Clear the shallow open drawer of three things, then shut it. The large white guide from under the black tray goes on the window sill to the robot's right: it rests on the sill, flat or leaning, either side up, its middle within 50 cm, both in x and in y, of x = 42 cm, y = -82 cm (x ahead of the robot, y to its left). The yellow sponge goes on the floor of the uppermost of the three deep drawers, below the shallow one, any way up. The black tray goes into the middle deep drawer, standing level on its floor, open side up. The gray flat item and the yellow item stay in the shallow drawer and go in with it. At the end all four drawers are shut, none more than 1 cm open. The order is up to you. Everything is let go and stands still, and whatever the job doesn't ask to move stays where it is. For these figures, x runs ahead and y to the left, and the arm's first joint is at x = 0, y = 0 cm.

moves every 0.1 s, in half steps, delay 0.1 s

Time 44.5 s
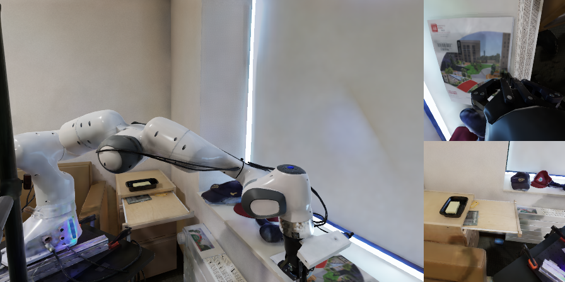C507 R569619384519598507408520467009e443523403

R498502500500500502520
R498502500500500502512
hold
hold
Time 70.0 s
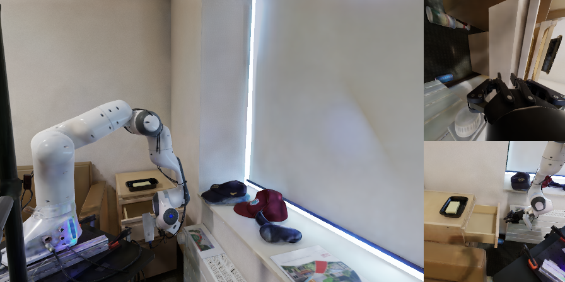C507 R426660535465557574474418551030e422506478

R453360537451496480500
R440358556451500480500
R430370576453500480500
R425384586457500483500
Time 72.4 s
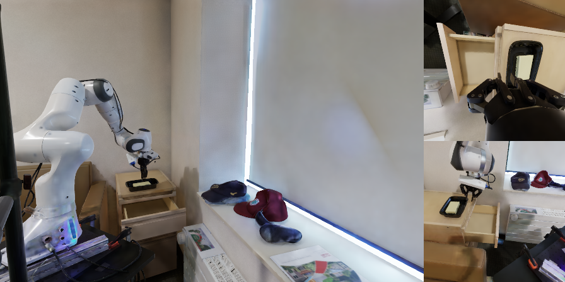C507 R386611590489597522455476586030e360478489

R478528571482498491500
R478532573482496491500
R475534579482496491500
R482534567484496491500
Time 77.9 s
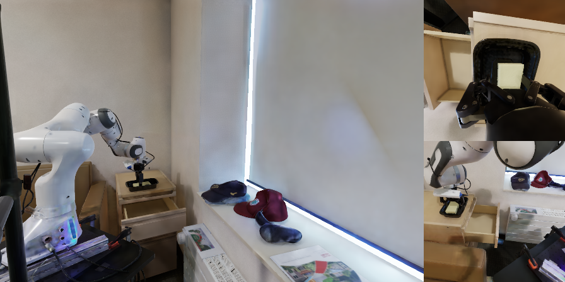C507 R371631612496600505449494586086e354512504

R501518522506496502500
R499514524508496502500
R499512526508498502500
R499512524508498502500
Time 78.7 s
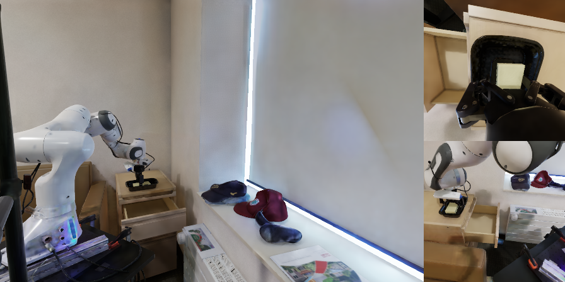C507 R371634615495600508448491585086e354515504

hold
hold
R498498498
R498498496
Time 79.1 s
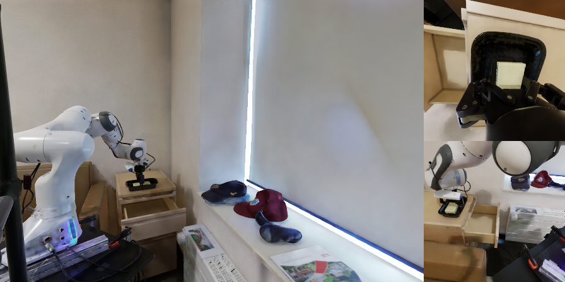C507 R371634616495600509448490585086e355516505

R498498496
R498498496
R498498496
R498498496
R498498496
R498498496
R498498496
R498498496
R498498496
R498498496
R498498496
R498498496
R500498496498500500460
R500498496498500500460
R500498496498500500460
R500498496500500500460
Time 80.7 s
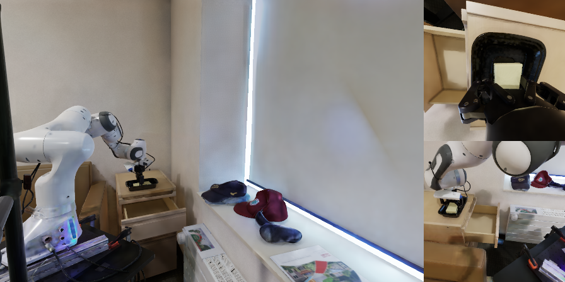C507 R371634615495600508448490585069e355516505

R502498498500500500460
R502500498500500500460
R502500498500500500460
R502500498500500500460
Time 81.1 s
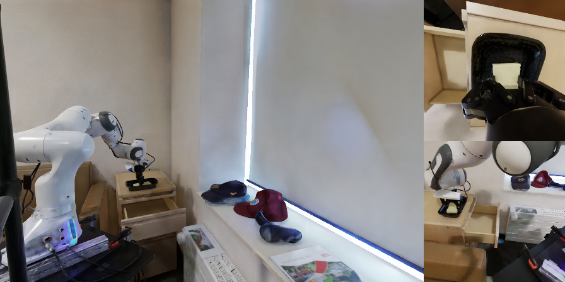C507 R371634615495600508448490585058e355516505

hold
hold
hold
hold
R500468500
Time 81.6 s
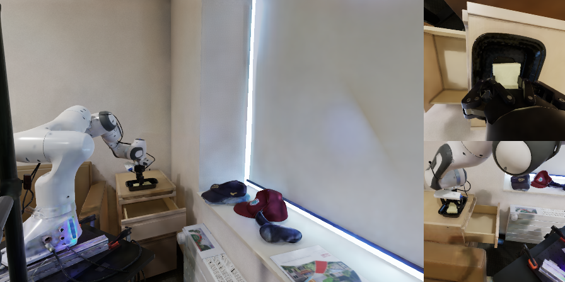C507 R371634615495600508448490585058e355515504

R500438500
R504400490
R511374476
R524398447498500500490
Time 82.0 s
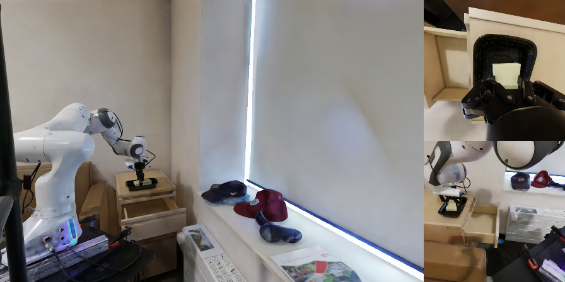C507 R372626616495599509448489585058e354510503

R535432421
R543468403498502500490
R547490399
R547496403502504498490
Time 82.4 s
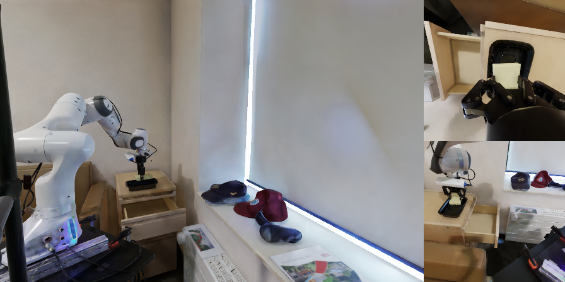C507 R377616607494600507449491586058e353497499

R547496407
R547490411506504498490
R547486415506504498490
R549484418506504498490
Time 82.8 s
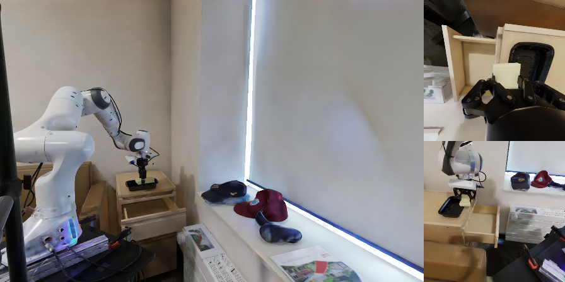C507 R384617592494600506451492587058e354488494

R549486420506502498490
R548490424508502498490
R550494426508502498490
R548514436508502498490
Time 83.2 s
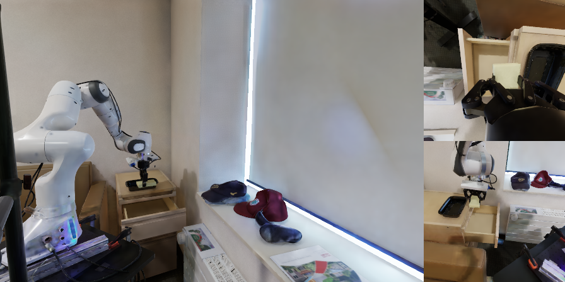C507 R390618578494600506453491588058e355481490

R546534447508502498490
R543546459508502498490
R533564481508502496490
R524578501508502496490
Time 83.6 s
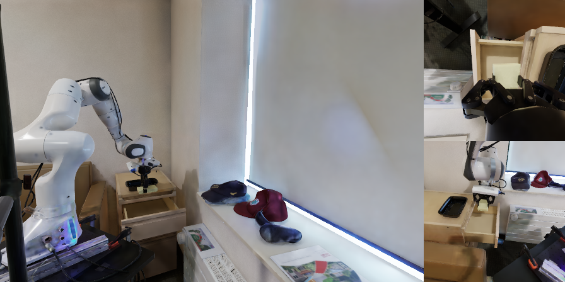C507 R396624566493600507454491588058e358478488

R521590519506500496490
R521602529506500494490
R523608537506500494490
R523610545508500494490
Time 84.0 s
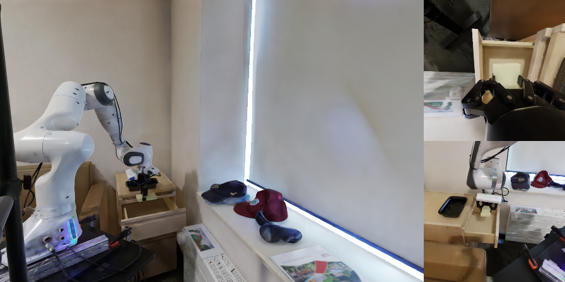C507 R396635561493600507455491589058e360483492

R522612549508500496490
R522614549508500496490
R524616549508500496490
R524616549508500496490
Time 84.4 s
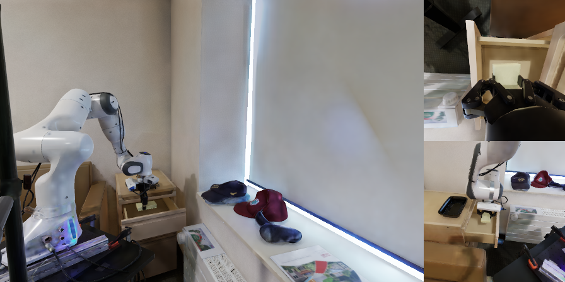C507 R395649561493600507454491589058e361494498

R523618547508500496490
R523612547508502496490
R521590545508502496490
R521580545508502496490
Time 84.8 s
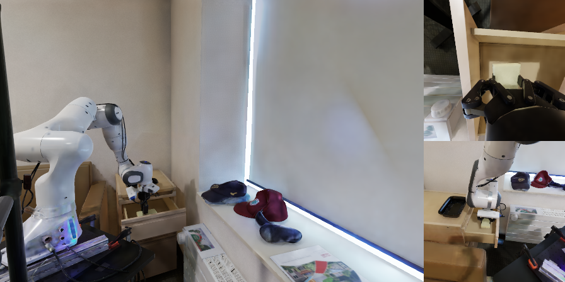C507 R396663562493600506454491588058e364505503

R521570545508500496490
R519562543508500496490
R519558541508502496490
R519552537508502498490
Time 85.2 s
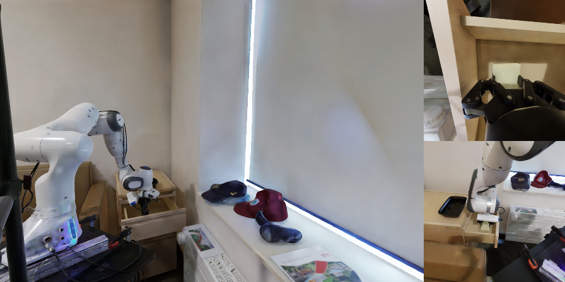C507 R396671563494600506454492588058e364513505

R519546537508502498490
R519542535508502498490
R517540535508502498490
R517538533508502498490
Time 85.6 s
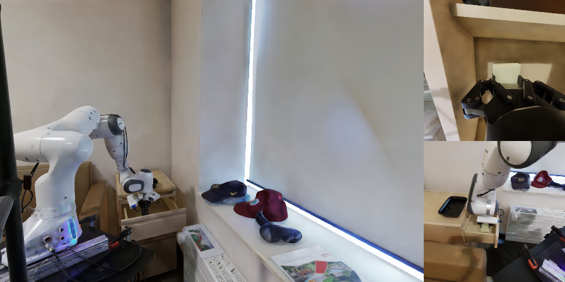C507 R396676563494600506454492588058e365517505

R515538532508502496490
R517532531508502496490
R517526531508500496490
R515522528508502498490
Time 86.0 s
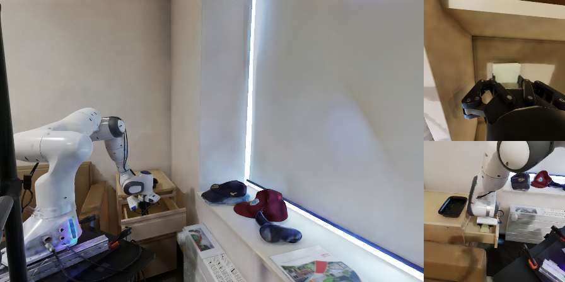C507 R396678564494600506454491588058e365520506

R515518528508502498490
R515518528508502498490
R517518529508500498490
R515516524506500498490
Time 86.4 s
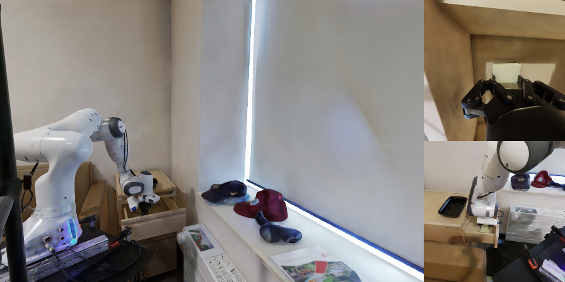C507 R397679565494600508454491588058e365521506

R511512518
R506508512
R498502508
R496500504
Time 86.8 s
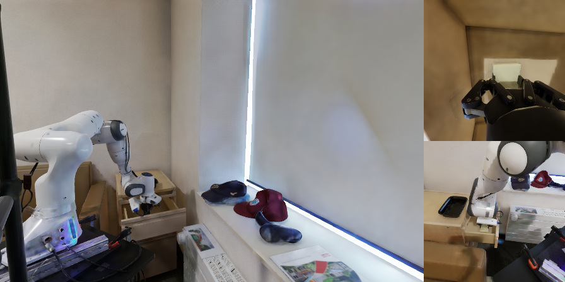C507 R399681567495599510455489588058e367524506

R496498500
R496500496
R498500496
R498498496
R498498496
R498498496
R498498496
R498498496
R498498496
R498498496500500500517
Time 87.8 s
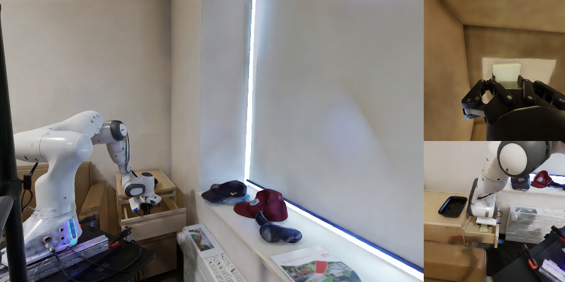C507 R398681568495599510454488588058e367524506

R498498496500500500517
R498498496498500500517
R500498496498500500513
hold
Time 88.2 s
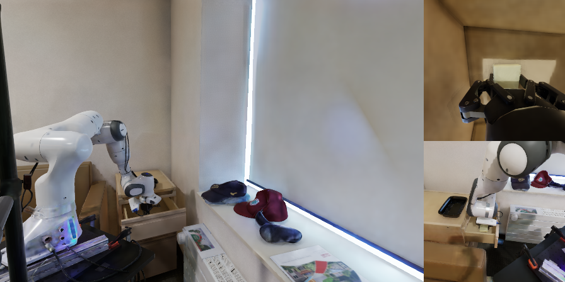C507 R398681568495599510454489588073e367524506

R504496498
R506496498
R506496500
R504496500
hold
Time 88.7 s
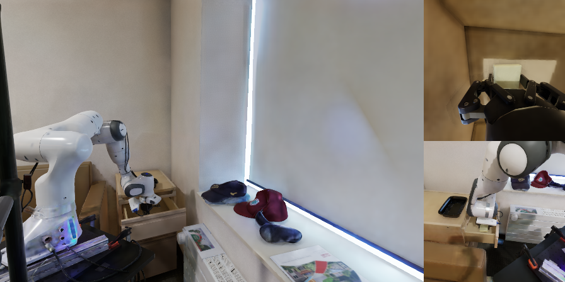C507 R398681567495599510454489588075e366524506

hold
R496498500
R496466500
R496432500
R496388500
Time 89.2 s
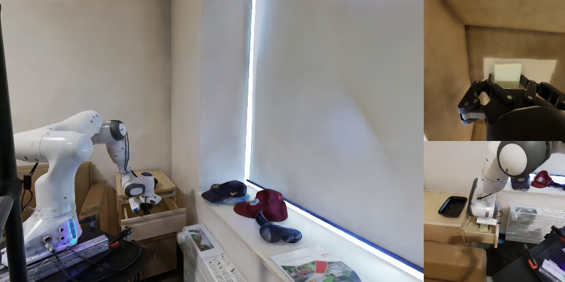C507 R399680568495599510454489588075e366522506

R494356496
R492334490
R491326480
R506350442500500504500
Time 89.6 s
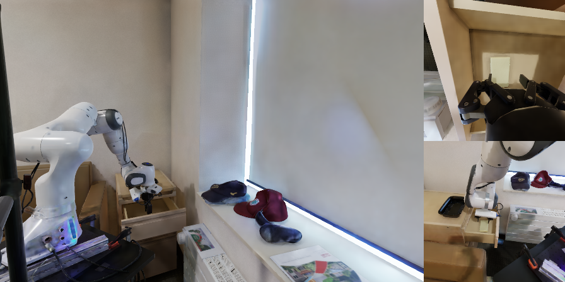C507 R400662570496599511454488588075e363509503

R521376409502500504500
R532422387
R542456383504498504500
R543476393506496502500
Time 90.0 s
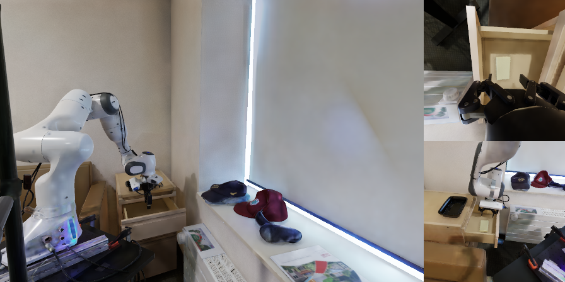C507 R403646560494599511456488589075e363492497

R530486429508496502500
R528488437508494500500
R530486441510494500500
R536486433510496500500
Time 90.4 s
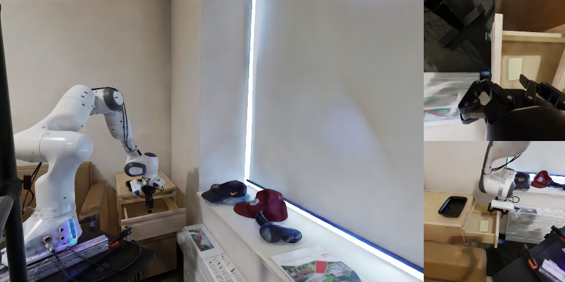C507 R409645546492599511457486589075e370486494

R532486449510496500500
R536484445510496498500
R538484443510496498500
R542486431510496498500
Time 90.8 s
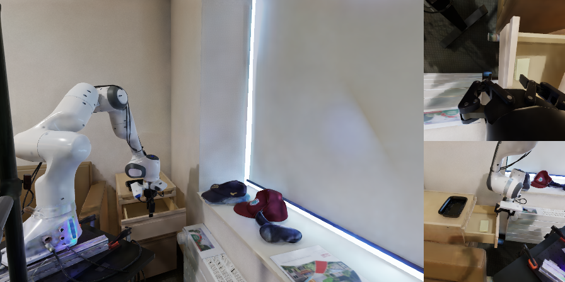C507 R413646536490599514457484589075e377484492

R534486447508496498500
R536502451508496498500
R534520453508496498500
R532532453508496498500
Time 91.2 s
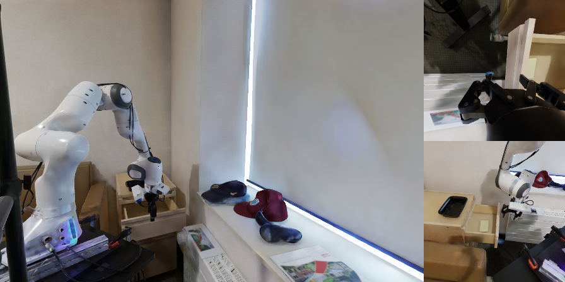C507 R418646525489598516457481588075e384482489

R527558467506496496500
R523582483504496496500
R516590499502496496500
R509602516502496496500
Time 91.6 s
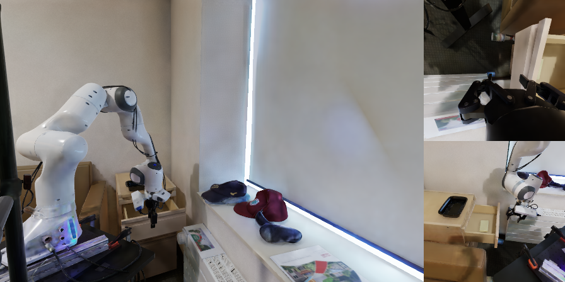C507 R421652518489598518457479588075e389486489

R507610528502496496500
R507594530
R503576544
R496560556
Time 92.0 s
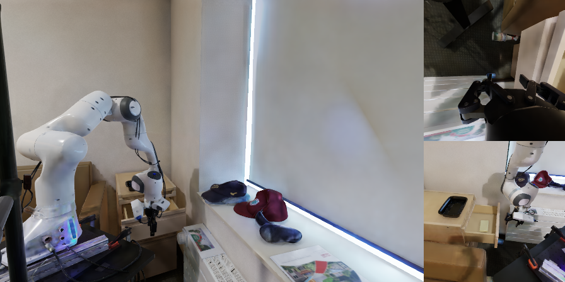C507 R419664519488598518457478588075e391496494

R490538568
R486526570
R478520573502500496500
R470518575
